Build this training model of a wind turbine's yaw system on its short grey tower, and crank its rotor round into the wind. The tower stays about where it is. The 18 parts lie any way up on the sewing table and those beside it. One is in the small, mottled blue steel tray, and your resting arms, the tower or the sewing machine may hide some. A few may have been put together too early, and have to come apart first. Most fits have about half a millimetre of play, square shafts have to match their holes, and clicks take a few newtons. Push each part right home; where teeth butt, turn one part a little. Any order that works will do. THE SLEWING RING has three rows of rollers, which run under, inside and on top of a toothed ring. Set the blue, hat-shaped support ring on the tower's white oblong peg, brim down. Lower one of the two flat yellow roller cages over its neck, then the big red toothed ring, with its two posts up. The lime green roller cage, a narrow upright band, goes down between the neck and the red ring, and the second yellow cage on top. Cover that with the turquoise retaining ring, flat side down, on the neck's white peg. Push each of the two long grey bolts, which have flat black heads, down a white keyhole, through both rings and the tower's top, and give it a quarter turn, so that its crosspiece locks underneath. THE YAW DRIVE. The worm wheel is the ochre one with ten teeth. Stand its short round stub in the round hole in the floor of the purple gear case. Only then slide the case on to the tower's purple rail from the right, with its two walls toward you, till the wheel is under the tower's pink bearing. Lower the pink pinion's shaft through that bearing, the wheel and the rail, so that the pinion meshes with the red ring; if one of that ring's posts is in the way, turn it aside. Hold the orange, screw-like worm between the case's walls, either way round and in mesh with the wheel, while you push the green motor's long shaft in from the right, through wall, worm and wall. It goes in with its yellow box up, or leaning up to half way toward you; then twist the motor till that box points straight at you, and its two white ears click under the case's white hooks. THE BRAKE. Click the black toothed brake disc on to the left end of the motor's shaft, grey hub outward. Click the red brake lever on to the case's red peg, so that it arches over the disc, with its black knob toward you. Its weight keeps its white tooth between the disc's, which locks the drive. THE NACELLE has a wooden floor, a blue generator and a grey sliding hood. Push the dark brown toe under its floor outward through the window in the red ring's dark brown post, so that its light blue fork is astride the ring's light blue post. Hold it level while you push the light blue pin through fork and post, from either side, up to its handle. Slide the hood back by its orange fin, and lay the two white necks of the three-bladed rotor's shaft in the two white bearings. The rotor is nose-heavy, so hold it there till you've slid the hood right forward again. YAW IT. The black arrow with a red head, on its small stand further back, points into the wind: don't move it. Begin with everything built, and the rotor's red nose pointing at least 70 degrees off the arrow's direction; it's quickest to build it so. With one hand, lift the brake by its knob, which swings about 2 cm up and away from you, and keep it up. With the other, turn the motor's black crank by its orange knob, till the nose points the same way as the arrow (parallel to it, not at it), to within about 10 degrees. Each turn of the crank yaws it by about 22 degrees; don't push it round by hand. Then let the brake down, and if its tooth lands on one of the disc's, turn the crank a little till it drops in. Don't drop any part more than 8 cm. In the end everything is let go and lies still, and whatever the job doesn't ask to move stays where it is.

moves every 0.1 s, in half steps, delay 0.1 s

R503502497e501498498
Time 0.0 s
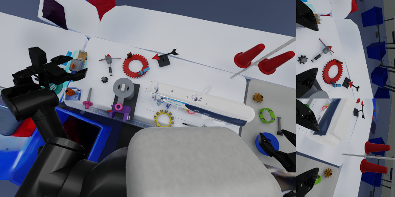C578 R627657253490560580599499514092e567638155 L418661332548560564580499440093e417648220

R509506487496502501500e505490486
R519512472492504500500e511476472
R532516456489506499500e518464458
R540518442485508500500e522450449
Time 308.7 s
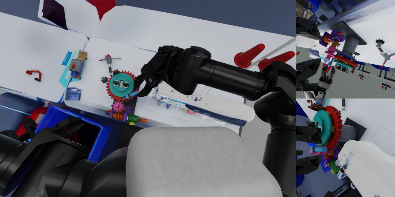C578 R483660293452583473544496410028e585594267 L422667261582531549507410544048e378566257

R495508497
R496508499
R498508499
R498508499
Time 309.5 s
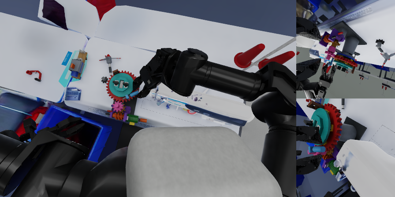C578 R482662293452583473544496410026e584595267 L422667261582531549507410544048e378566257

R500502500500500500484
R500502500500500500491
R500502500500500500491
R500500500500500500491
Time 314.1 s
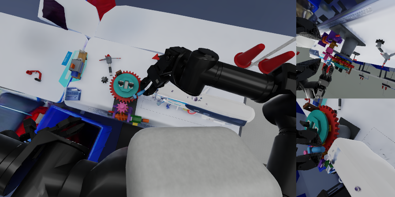C578 R490662294454585475547499412015e590593265 L422667261582531549507410544048e378566257

R506500523503508497490
R506500521503506497490
R505502517503506497490
R502502516503506497490
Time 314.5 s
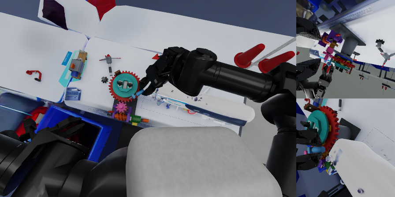C578 R489662294454585475546499411016e589593266 L422667261582531549507410544048e378566257

R504502514503506497490
R503502512501506498490
R503502510
R505502509
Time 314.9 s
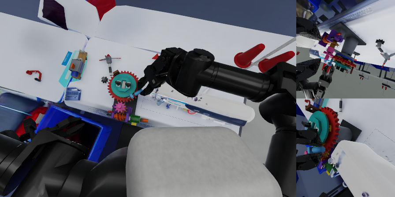C578 R487662294454586477545500411016e588593266 L422667261582531549507410544048e378566257

R506502509
R506502507501502498490
R504502507
R503502505
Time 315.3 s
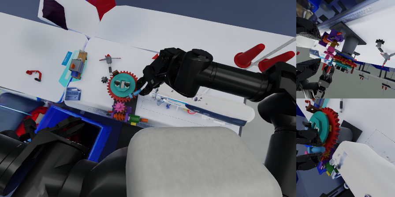C578 R486662295454586477545501411016e587593267 L422667261582531549507410544048e378566257

R503502505499500496490
R503502505
R505502505499498496490
R503502503501496498490
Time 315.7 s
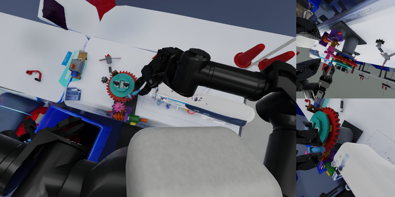C578 R485662295455586477546500411015e586593267 L422667261582531549507410544048e378566257

R501500504501494498490
R499500504501494498490
R497500505501492498490
R497500505501492498490
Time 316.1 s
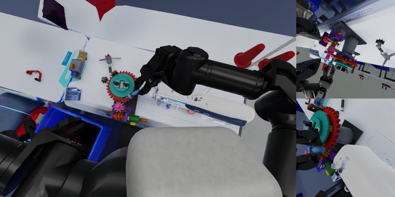C578 R484662295457587475550500413015e584592268 L422667261582531549507410544048e378566257

R499500504501494498490
hold
hold
hold
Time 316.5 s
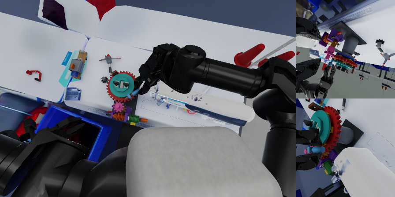C578 R484662295459587474553500415015e583592269 L422667261582531549507410544048e378566257

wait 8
R502500501
R505500505
R505500505
R507500504
R508498506
R507498504
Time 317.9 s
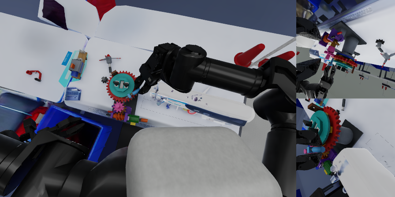C578 R485662296459587474553500415015e583591269 L422667261582531549507410544048e378566257

R505500503
hold
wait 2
R505500503
R507500504
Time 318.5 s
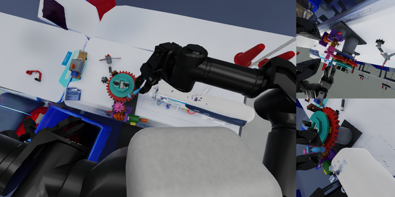C578 R486662296459587474553500415015e584591269 L422667261582531549507410544048e378566257

R507500504
R507500504
R507498504
R508498506
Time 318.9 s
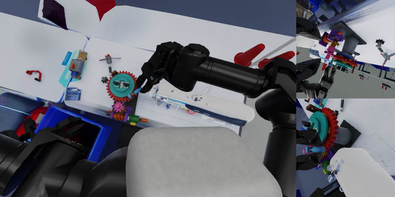C578 R487662297459587474553500415015e584591268 L422667261582531549507410544048e378566257

R505500503
R505500503
R505500505
R507500504
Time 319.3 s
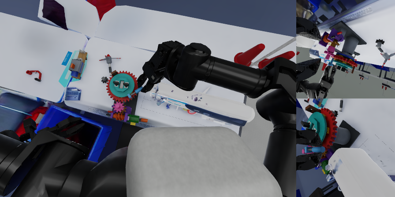C578 R488662298459587474553500415015e585591268 L422667261582531549507410544048e378566257

R505498503
R505498505
R505500505
R505500505
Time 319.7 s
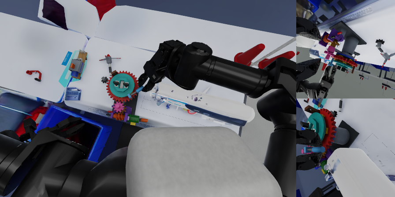C578 R489662299459587474553500415015e585591268 L422667261582531549507410544048e378566257

hold
hold
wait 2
R504498501
R507498502
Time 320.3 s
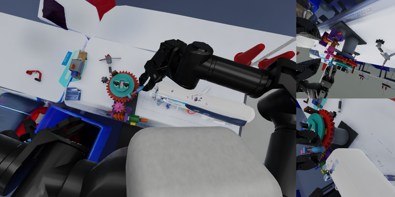C578 R490662299459587475553500415015e586591268 L422667261582531549507410544048e378566257

R509500504
R507500502
R507500502
R505500503
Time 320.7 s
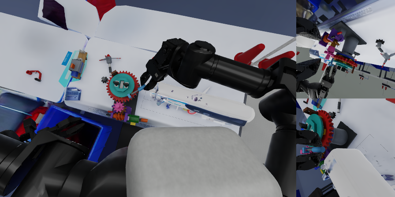C578 R491662300459587475553500415015e587591267 L422667261582531549507410544048e378566257

R507500502
R507500502
R507500502
R507500502
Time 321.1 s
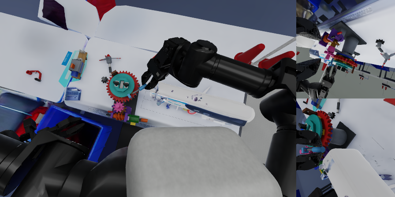C578 R492662301459587475553500415015e587591267 L422667261582531549507410544048e378566257

R507500502
R507500502
R507500502
R507500502
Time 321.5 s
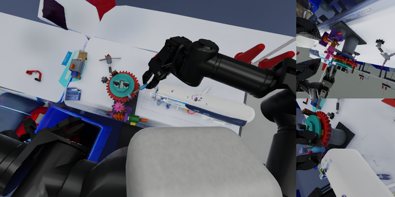C578 R494662302459587475553500415015e588591267 L422667261582531549507410544048e378566257

hold
hold
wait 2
L501502498501506502500e503496503
L503508495503518510500e506492509
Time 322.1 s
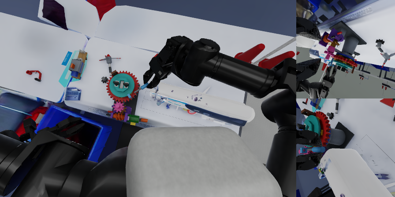C578 R494662302459587475553500415015e588591267 L422667261582531549508410544048e378566257

L500520494507534517500e511484520
L494530493511550524500e518480528
L481540497513564534500e524476537
L465550507519574540500e533470545
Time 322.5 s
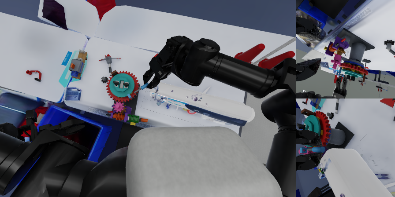C578 R495662302459587474553500415015e588591267 L421672258587541526532412534048e381563261

L450556524526582545500e541472551
L440562545531588548500e546474558
L434560578538592548500e553476560
L441556613543594546500e560480563
